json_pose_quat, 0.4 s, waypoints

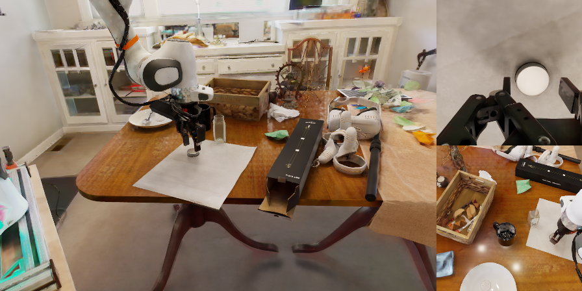R 549 58 36, 2 0 -100, -11 99 0, 58. Camera 135 -682 470, 51 72 -46, 80 -60 -4
{"arm": {"position": [0.549, 0.058, 0.036], "rotation": [0.010, -0.054, 0.998, 0.002], "gripper": 0.058}}

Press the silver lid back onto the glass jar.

{"arm": {"position": [0.549, 0.058, 0.014], "rotation": [0.000, -0.054, 0.999, 0.001]}}
